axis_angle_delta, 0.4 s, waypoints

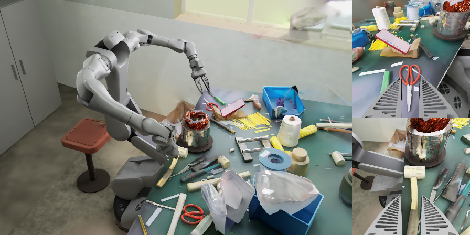R 417 -249 101, -10 54 -84, 99 5 -9, 48. L 391 473 87, 55 -52 -66, -73 -68 -7, 43. Camera 899 -1457 1226, -29 77 -56, 94 35 0

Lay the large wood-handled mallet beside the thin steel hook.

right position: 0.1 -0.6 1.8; rotation: -0.10 0.95 -0.28 1.1; gripper: 5.0
left position: -0.1 0.0 0.0; rotation: 0.34 0.94 -0.08 0.8; gripper: 4.3
